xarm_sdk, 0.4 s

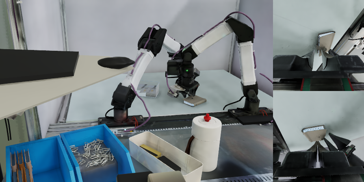R 173 -80 50, 26 -16 -95, 86 49 16, 0. L 228 -73 33, -33 -41 -85, -71 -48 51, 25. Camera -1033 393 534, 93 -14 -35, -15 -99 0
right.set_servo_cartesian([173.4, -80.3, 50.2, 170.7, 15.2, 117.0])
right.set_gripper_position(0)
left.set_servo_cartesian([228.3, -73.3, 33.0, 149.1, -7.9, -51.1])
left.set_gripper_position(251)

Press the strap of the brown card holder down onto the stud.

right.set_servo_cartesian([178.2, -79.8, 58.2, 169.2, 15.2, 117.1])
left.set_servo_cartesian([223.3, -73.1, 21.0, 149.4, -7.2, -51.7])
left.set_gripper_position(246)
